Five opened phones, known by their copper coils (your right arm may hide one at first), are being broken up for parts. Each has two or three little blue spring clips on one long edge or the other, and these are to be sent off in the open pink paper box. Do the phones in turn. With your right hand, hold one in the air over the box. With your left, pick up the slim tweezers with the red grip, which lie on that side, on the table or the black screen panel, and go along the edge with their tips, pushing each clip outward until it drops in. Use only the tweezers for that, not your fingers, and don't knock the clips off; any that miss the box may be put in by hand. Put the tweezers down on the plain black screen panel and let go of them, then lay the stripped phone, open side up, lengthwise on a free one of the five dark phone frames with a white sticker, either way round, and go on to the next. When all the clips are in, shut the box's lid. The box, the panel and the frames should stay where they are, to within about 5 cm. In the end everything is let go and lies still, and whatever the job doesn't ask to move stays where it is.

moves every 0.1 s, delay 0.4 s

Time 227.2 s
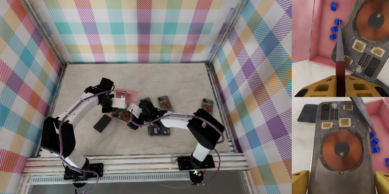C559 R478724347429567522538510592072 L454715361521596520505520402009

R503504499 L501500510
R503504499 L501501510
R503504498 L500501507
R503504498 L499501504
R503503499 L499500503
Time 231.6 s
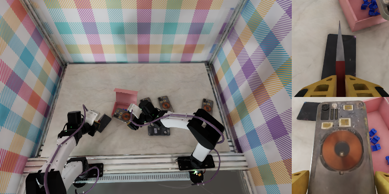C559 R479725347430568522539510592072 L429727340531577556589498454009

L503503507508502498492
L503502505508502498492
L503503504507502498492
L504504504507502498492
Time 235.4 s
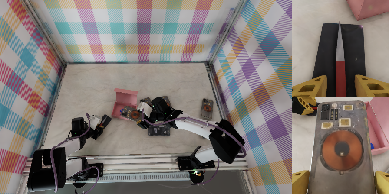C559 R496714345429567523534504594072 L430741341534571561588498453031

R540519474494484498490 L497480496499502501500
R529515477493487498490 L498484497
R526517474493485499490 L497486494497502501500
R526521473493483500490 L496487491496501500500
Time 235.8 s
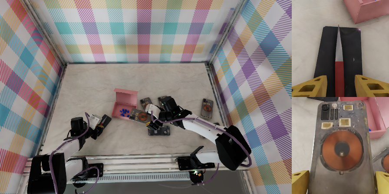C559 R506716343429568518526501597072 L430738341534571562588499453031

R533526471492483500490 L495483490
R525521474491486500490 L497484493
R518523471490485501490 L500490494
R513525471489485502490 L501495495
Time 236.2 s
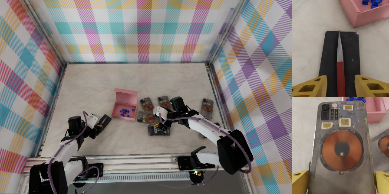C559 R518720342431571514517497599072 L429733339534571561588499452031

R514527470487487502490 L500496497
R513524471486490503490 L500494499
R505520472486491504490 L499493500
R500518473486492505490 L499493501
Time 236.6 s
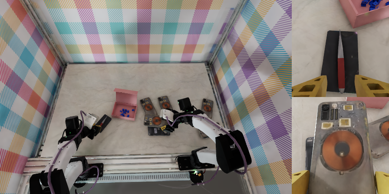C559 R526724342432573512509492599072 L428731338534571561588499452031

R497517473485494505490 L499495501
R497515475486496506490
R497512478487497506490
R496511480487498506490
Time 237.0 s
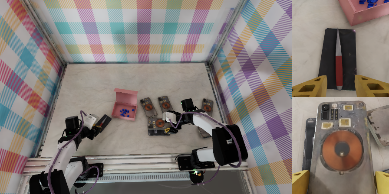C559 R531730341434575508502491600072 L428730338535572560588498452031

R495512480487498506490
R495512479486498506490
R495509479486498506490
R495506479486499506490
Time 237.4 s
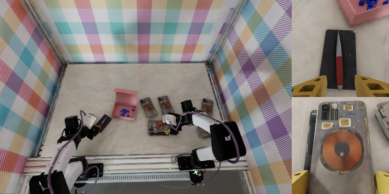C559 R532734339435576505498492600072 L428730338535572560587498452031

R495504479487499507490
R495504479486499507490
R495504478486499506490
R495503480487499506490
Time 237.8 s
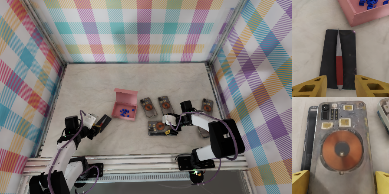C559 R532736340435576505498492600072 L428730337535572560587498452031

R496501483489499505490
R498500486491499503490
R499500490494500502490
R500499494497500501490
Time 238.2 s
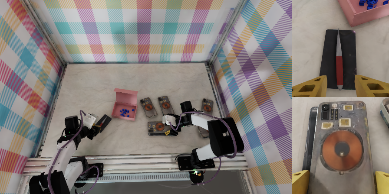C559 R531737338433574502497495600072 L428730337535572560587498452031

R500500497
hold
hold
hold
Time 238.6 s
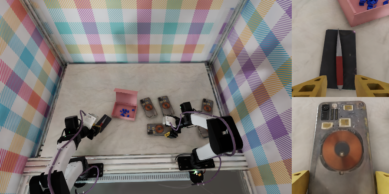C559 R530737335430572496497502600072 L428730337535572560587498452031

hold
R501500501500500499521
R501499501500500499521
R501500501501500499517
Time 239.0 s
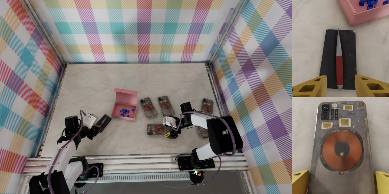C559 R530737335430571496497503600072 L428730337535572560587498452031

R502501502
R502501502
R502501502
R502496502
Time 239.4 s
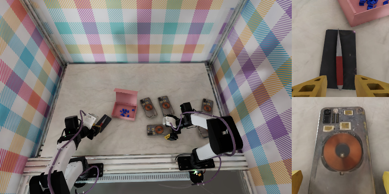C559 R530737334429570495497504600092 L428730337535572560587498452031

R502490502
R500479503501501500500 L502496513499502497469
R499470505501502501500 L505491526497504493469
R492465509501503503500 L507489539496506490487
R484463510500504505500 L508491542495507488500
R478464510498505507500 L509493540495507487500
R481474506497504506500 L508495525497505490500
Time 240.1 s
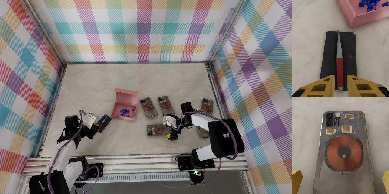C559 R530733334429570496497503600092 L428728339536572560587497451007

R475479511497505506460 L509498525495506490500
R469481517498505506460 L510501525493506489500
R460479525500505508460 L510502534490507487500
R469482526502505507474 L510505519491506489500
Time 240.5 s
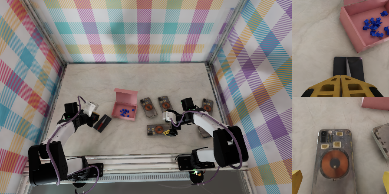C559 R526722338426567501500499600092 L429724356547569554583486446000

R468486530502506507484 L512507516489506488500
R464488531503507508500 L513509516487507487500
R456486535504506509500 L513510527486508486500
R466487531505506507500 L512511515488506489500
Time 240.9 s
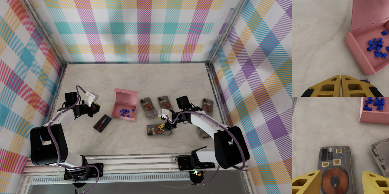C559 R518718340423564500503503600032 L430721369556565552578479442000

R466486535506507508500 L514511512487506488500
R463487537506508509500 L516511513486507487500
R455489540506509510500 L516511526485508485500
R465490534506508508500 L515514513486507488500
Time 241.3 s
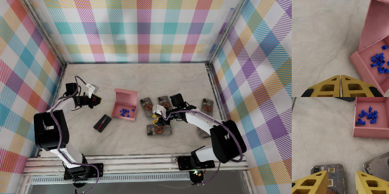C559 R509717344420559501505506600029 L431719381564561546573470439000

R463491533508510510500 L521513509485508488500
R460493533509511512500 L526511510484509487500
R452497534509512514500 L529509521484510485500
R463496529507510511500 L523513509485507488500
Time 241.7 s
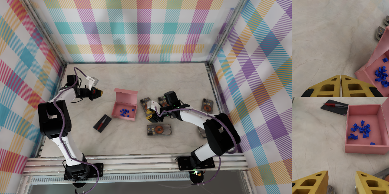C559 R501717349417555503508507599029 L432718391570557542568463437000

R471499525508511512500 L527512502483507487500
R475501521509512514500 L532509502481508486500
R475510517509512515500 L539506512481509484500
R481516512507510512500 L546508506480509483500
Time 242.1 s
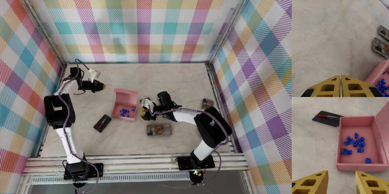C559 R490720354413548509514507599029 L436716404579551535559455433000

R487508513507509510500 L547512494478508484500
R490498515509508509500 L543515488478507485500
R492496513509507508500 L536515490480506487500
R493499510507505506500 L527515491482504490500
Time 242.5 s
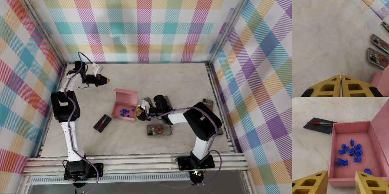C559 R485725356410542514519507598029 L443713411585545529551449431000

R495503507505505505500 L522517490484503492500
R495503507505505504500 L520519489485502494500
R496503506504504504500 L520520489486502496500
R496503506504504503500 L520522489488502496500
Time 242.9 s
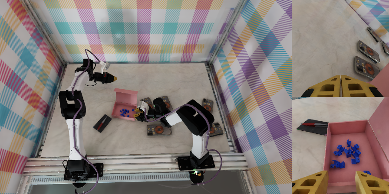C559 R483728357409537519522505597029 L454711412591537519539439432000

R496503505504504503500 L519522489488502497500
R496503505504504503500 L517521489489502497500
R496504505504504503500 L516516490491502497500
R497504504503504502500 L514517490491501498500
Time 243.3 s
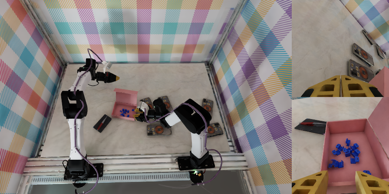C559 R483730358409536520523504597029 L459710411593534517536433435000

R497504504503504502500 L512516490491501498500
R498504504502504502500 L510513491492501498500
R498504504502504502500 L508509492494502498500
R498504503502504501500 L508510491494502499500
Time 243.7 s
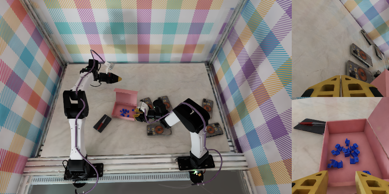C559 R483730358408534520523503597029 L461713411593533515535431437000

R498504503502504501500 L508510490494502499500
R498503502501504501500 L508510490493502499500
R498503502 L507510491494502499500
R499503501 L504508492494501499500
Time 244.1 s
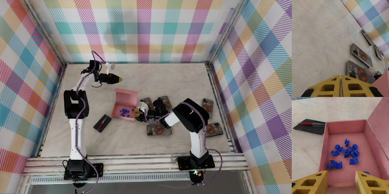C559 R483730358408533520523503597029 L462713411593533515535430438000

R500503501 L501508494495500499500
R501503500 L499507496495500499500
R501503500 L499503498
R501503500
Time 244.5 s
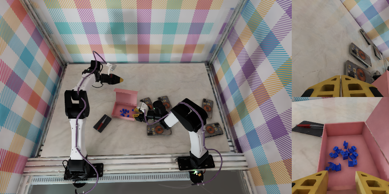C559 R482730359408531523525501597029 L464714410594533513534429438000

R501503500
R501503500 L499500502
R501503500 L499500503
R501503500 L499500503
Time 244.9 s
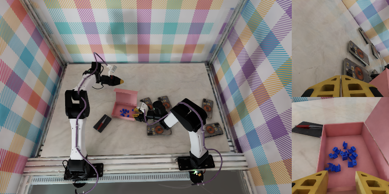C559 R482730359408531524526502597029 L464715408594532512533426441000

R501503500 L499500503
R501503500 L499502502
R501503500 L499503501
R501503500 L500504500
R501503500 L500503500
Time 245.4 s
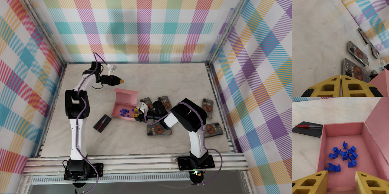C559 R482730359408531524526502597029 L464715408594532512533427440000

R501503500
R501503500
R501503500
R501503500
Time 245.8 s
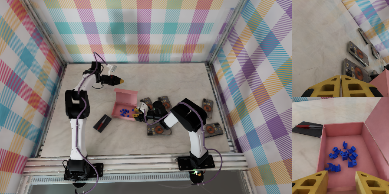C559 R482730359408531524526502597029 L464715409594532512533427441000

R501503500 L498502488500500501500
R501502500 L496504476
R501502500 L494503463501500502500
R501502500 L494486461508501502500
R501502500 L494465466516501503500
R501502500 L493458469519501505500
R501502500 L492464468519502507500
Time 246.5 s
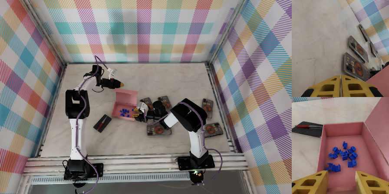C559 R482730359408531524526502597029 L464725400594534507533419451000

R501502500 L492474466517502510500
R503495499 L491488464515502512500
R505487499 L491496462514502514500
R517481495 L492500470513502513500
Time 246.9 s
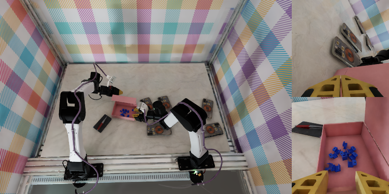C559 R482730359408531524526501597029 L463718387594534508533422447000

R529477491 L493499478513502511500
R538471488501498501540 L495499485512502510500
R538462490504497503540 L495501487511502509500
R525452493509494507540 L496499491511502508500
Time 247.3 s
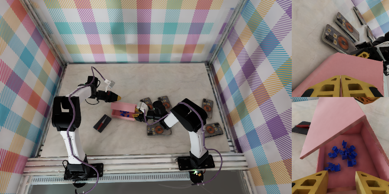C559 R482730359409533524526502597028 L462718376591540507537427442000

R519444491511492510526 L495499491512502508500
R518446490511491510516 L495500490513502509500
R513453491510492509500 L496498492512502508500
R504459493510492509500 L496501493512503509500
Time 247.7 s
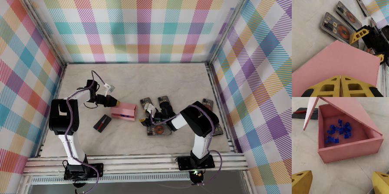C559 R496731356413543526533509594072 L461720370589545507540431440000

R496466494510491508500 L497505492513504510500
R494469495510492508500 L498510490513504511500
R494467497511493509500 L498510490513504511500
R494465499512493509500 L499507495513504510500
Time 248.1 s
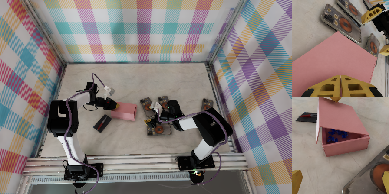C559 R503724354413541527533508594092 L460723367587549507542435437000

R493465499512493509500 L498502499513503508500
R493466500511494509500 L499500500512503507500
R494474501509495507500 L499500500511503507500
R496482502507497505500 L499502499511503507500
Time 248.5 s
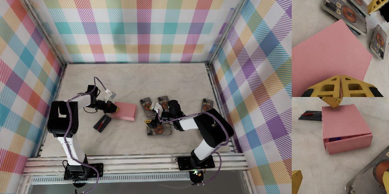C559 R504725353413542525531509595092 L459729363584554506544439434000

R498490503505499503500 L499505499511503508500
R498493503503500502500 L499508498510503509500
R499496503 L499508498509503509500
R500498502 L499507499508503509500
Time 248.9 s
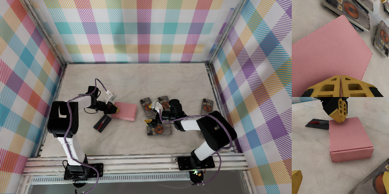C559 R503718352409535523526504596092 L459729363583555507544442431000

L499507499508502508500
L499507499508502508500
L499507499507502508500
L499507499507502508500
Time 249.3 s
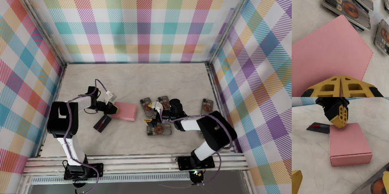C559 R502717353408532523525502597092 L459730363583555507544444430000

L499507499507502508500
L499507499507502508500
L499507499507502508500
L497497499507502508500
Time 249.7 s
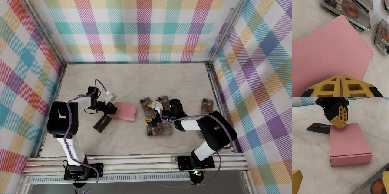C559 R502716353408532523525502597092 L459730363583555508544445429000

L495486498507502508500
L489476497507502508540
L483465498507502507540
L473464499507501507540
L467471498506501506540
L468479492504501505540
L474482489503502505529
L481484490504503505512
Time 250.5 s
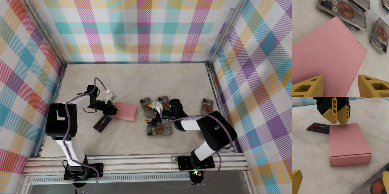C559 R502716353408532523525502597092 L457723363582557508544448427046

L485484492504503504505
L486484493505503504500
L487486493504502504500
L487486493504502504500
